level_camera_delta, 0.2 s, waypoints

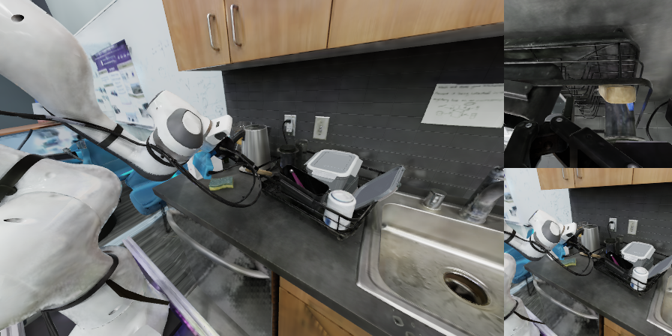R -23 278 536, 61 73 31, -51 6 86, 89. Camera 445, -3 47 88, 100 7 0

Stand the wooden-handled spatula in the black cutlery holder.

R505510501500499498500
